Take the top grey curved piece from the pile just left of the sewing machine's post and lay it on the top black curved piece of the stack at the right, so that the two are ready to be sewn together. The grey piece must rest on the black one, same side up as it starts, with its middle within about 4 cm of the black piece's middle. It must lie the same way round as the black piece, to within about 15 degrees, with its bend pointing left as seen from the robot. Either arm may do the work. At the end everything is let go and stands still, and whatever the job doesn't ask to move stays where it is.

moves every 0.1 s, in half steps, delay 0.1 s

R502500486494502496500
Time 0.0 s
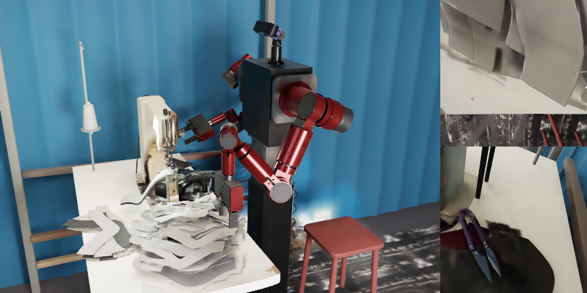C520 R450685794413536466455469584077e575655841 L508688584501600500464501593078e552665597

R505500470488504490500
R508498440477510483500
R511498414469514477500
R511496402463514473500e465542459
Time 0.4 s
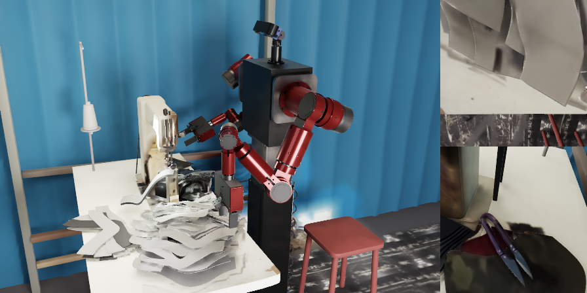C520 R451686785415541467458485589077e573658836 L508688584501600500464501593078e552665597

R511496398461514473500e464542449
R513492394463512475500
R515494391463512469500
R518494387471500465500
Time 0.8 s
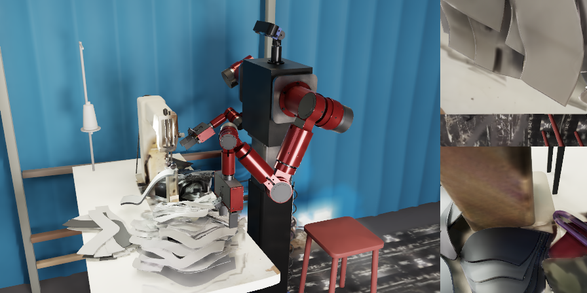C520 R455687760423552463471523593077e565667819 L508688584501600500464501593078e552665597

R522492381477490463500
R525488391489478466500
R527488401497468468500
R525488401503468472500
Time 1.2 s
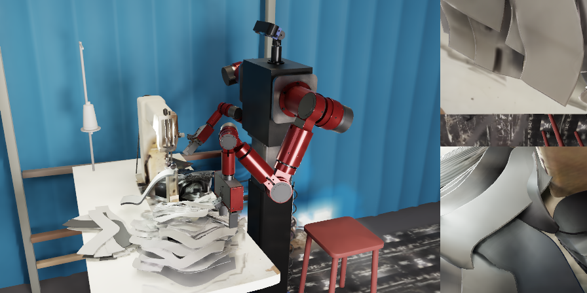C520 R463687737449568448466540585077e550673800 L508688584501600500464501593078e552665597

R527488401509466476500e374516434
R535490399515464479494e372504440
R533494401524466485494
R539500393524468489495
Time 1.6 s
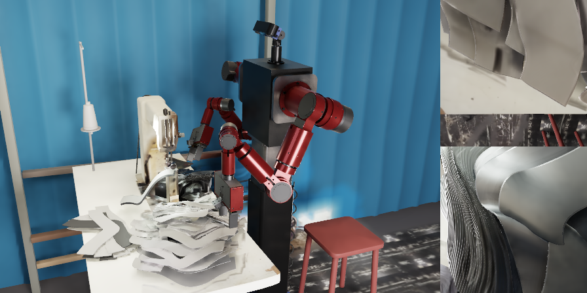C520 R471688715477583448452537580073e528674785 L508688584501600500464501593078e552665597

R545506391522470493500e432464434
R549516394518474501495e446470454
R543524399516478509500
R526516445508488504500e475480477 Le500500500
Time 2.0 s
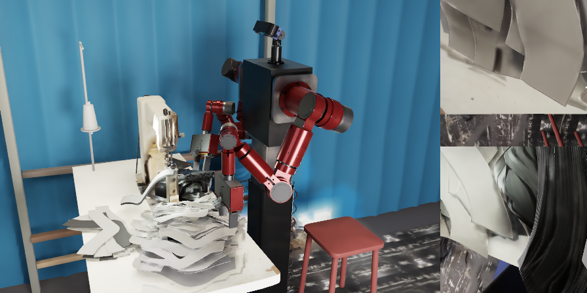C520 R481692692487590458437525573068e516667772 L508688584501600500464501593078e552665597

R528516445506490506500e473480479
R519516457506492508500e477484485 Le500500500
R526516445508490508500
R537530421510486510500
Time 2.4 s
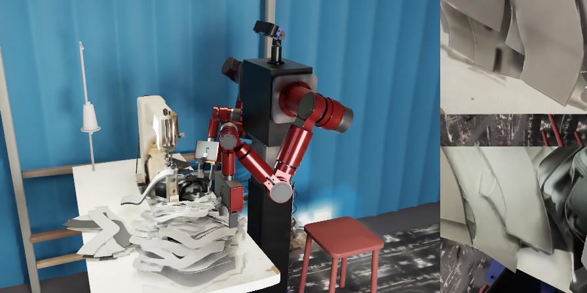C520 R487696681486591461431519570067e512663767 L508688584501600500464501593078e552665597

R527514453506490506500e479470473 Le500500500
R506500492e466490499 Le500500500
R492498502e474496505 Le500500500
Re478496503 Le500500500
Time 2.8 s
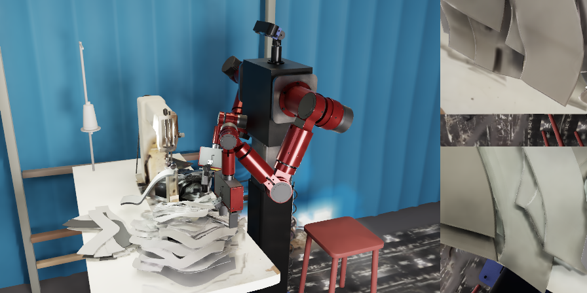C520 R491698675486592463427516567067e508658763 L508688584501600500464501593078e552665597

Re478496503 Le500500500
Re478496503 Le500500500
R517514463504494504500
R517514463504494504500e489468472 Le500500500
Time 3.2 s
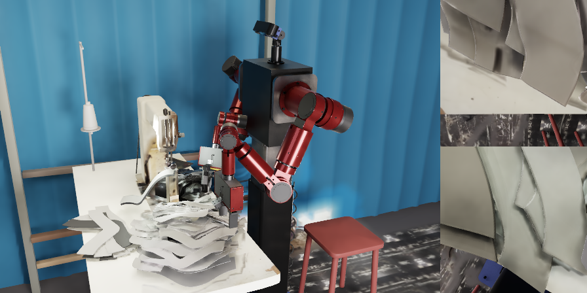C520 R491699671485592464426514566067e505657763 L508688584501600500464501593078e552665597

R508500490e474482493 Le500500500
R496500502e470490503 Le500500500
R509508482504498504500
R509510480e489472480 Le500500500
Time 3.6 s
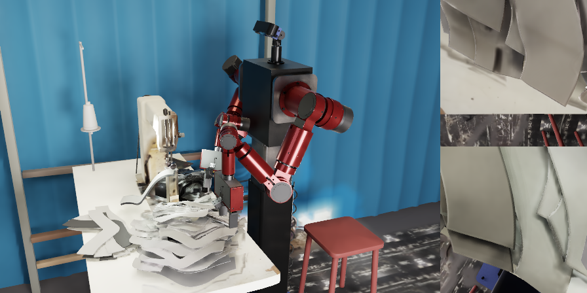C520 R493700668484592465425512565067e503652759 L508688584501600500464501593078e552665597

R504500496e474482495 Le500500500
R494502504e472490503 Le500500500
R507512482504496502500
R507512482e497472480 Le500500500
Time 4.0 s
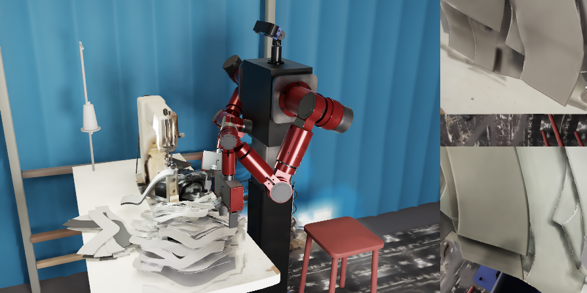C520 R495701665484593466423510563067e502648757 L508688584501600500464501593078e552665597

R506502490
R502506490502500502500
R504506494
hold
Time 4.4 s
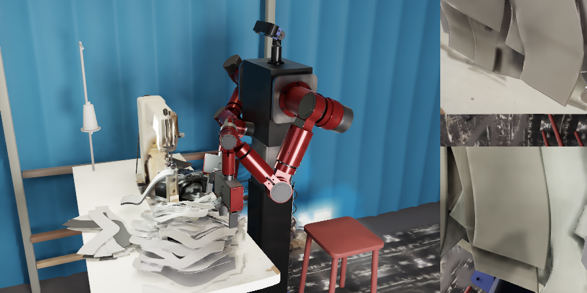C520 R496701663484593466422509562067e504645754 L508688584501600500464501593078e552665597

R496504504
R496504504
R496504504
R498502502
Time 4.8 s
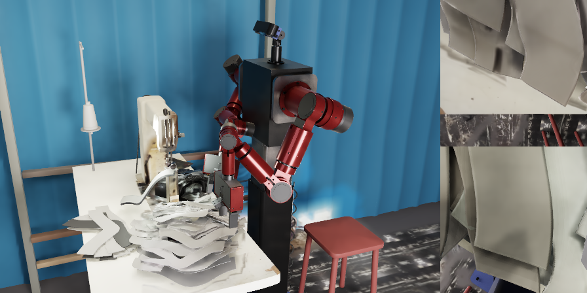C520 R496702663484593466422509562067e504645753 L508688584501600500464501593078e552665597

hold
hold
hold
R500510502
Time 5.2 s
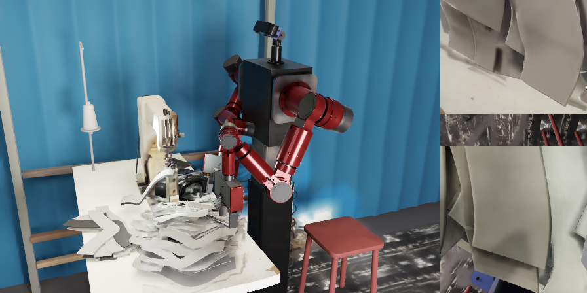C520 R496702663484593466422509562067e503645753 L508688584501600500464501593078e552665597

R500522502500502498500
R500530500
R500534498
R502530498e494498500
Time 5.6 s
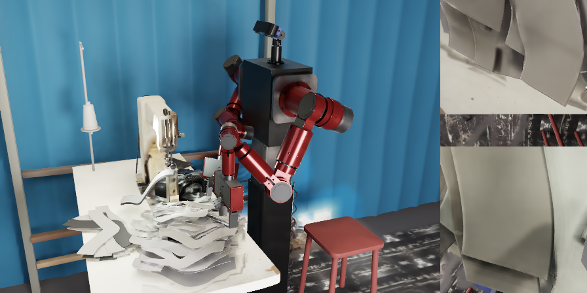C520 R496708662484593466423510563067e504645754 L508688584501600500464501593078e552665597

R502524500e490494500
R494514500
R500508500
hold
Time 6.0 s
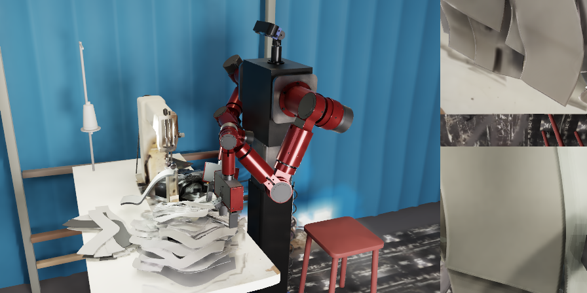C520 R496711662484593466423509563067e504645753 L508688584501600500464501593078e552665597

hold
R500500500500500500495
R500500500500500500495
R500500500500500500490
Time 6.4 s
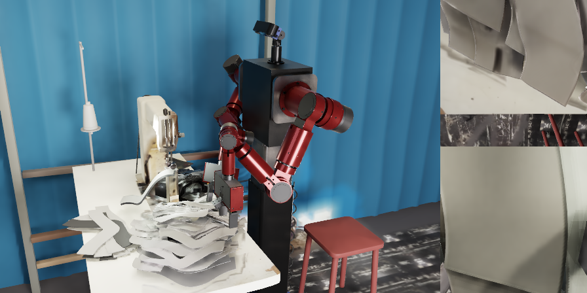C520 R496711662484593466423509563064e504645753 L508688584501600500464501593078e552665597

R500500500500500500490
R500500500500500500490
R500500500500500500490
R500500500500500500490
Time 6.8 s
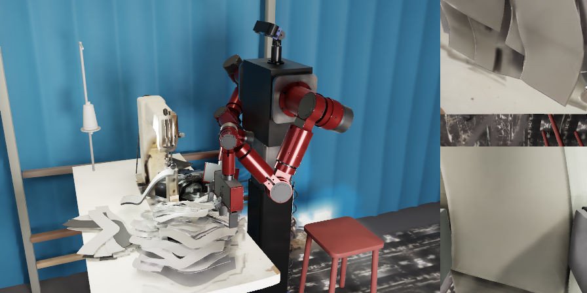C520 R496711662484593466423509563053e504645753 L508688584501600500464501593078e552665597

R500500500500500500495
R500500500500500500495
R500500500500500500495
R500500500500500500505
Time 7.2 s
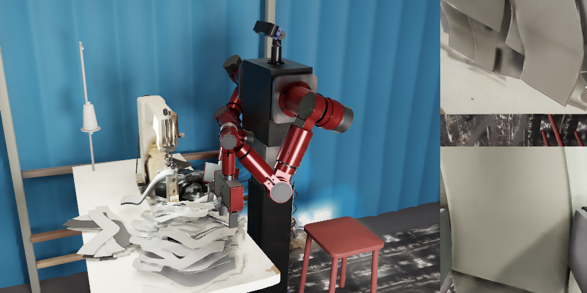C520 R496711662484593466423509563053e504645753 L508688584501600500464501593078e552665597

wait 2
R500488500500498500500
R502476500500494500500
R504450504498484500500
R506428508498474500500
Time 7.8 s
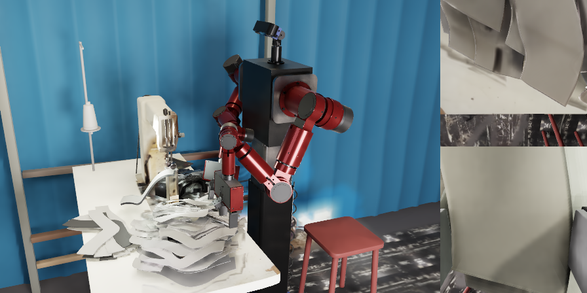C520 R498705663487593465419510557053e500644755 L508688584501600500464501593078e552665597

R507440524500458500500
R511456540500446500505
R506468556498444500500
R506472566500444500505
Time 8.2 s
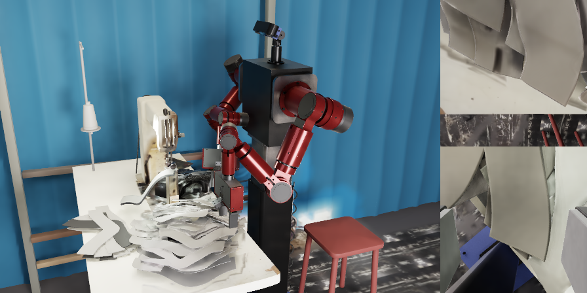C520 R501695669499593463404510527048e491645759 L508688584501600500464501593078e552665597

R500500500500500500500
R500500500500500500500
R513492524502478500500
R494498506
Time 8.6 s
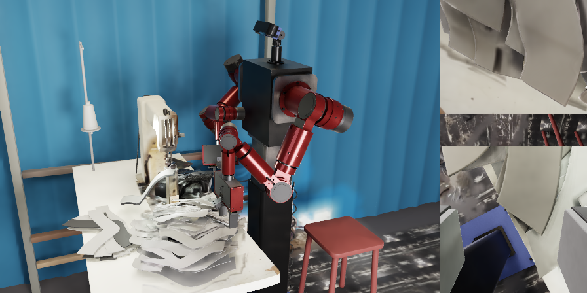C520 R502693675506593464401510510044e486646764 L508688584501600500464501593078e552665597

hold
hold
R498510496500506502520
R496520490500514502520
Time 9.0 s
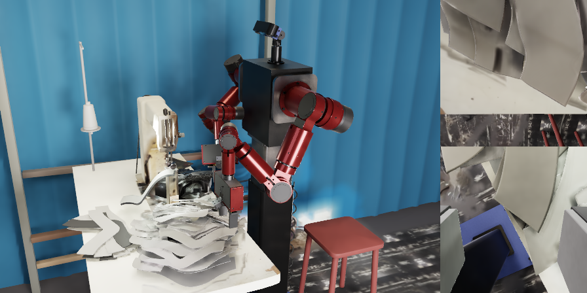C520 R501694675504593463401509513058e486647764 L508688584501600500464501593078e552665597

R497532484498522504506
R495542480498528506500
R499540482500524504500
R499534484500522504500
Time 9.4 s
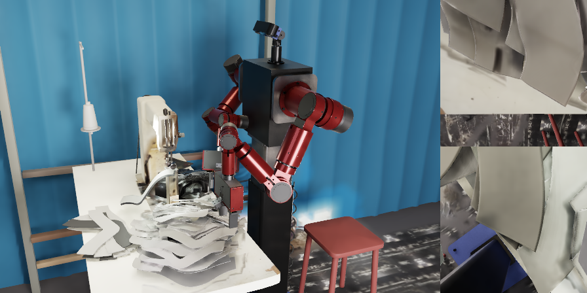C520 R500702671494593463405506531065e491648762 L508688584501600500464501593078e552665597

R500524488500516502500
R502514494500508500500
R500506498
hold
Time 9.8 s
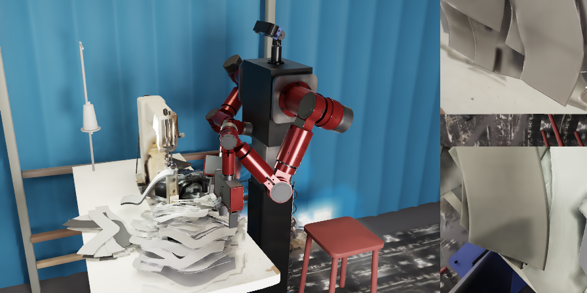C520 R500705669490592463408505539065e495649760 L508688584501600500464501593078e552665597

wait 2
R504508498504500504500
R506514498508500506500
R506520496508500504500
R504524494508500504500
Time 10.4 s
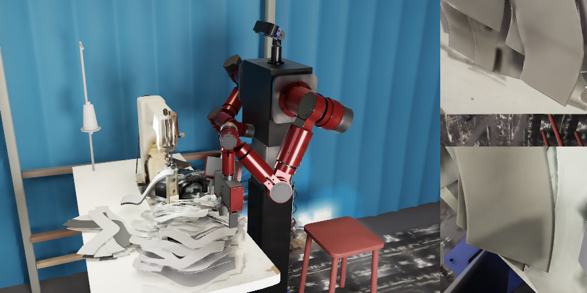C520 R500708669487594468408501539065e497648758 L508688584501600500464501593078e552665597

R502520496
R502516496
R500512500
R500508500e492494498
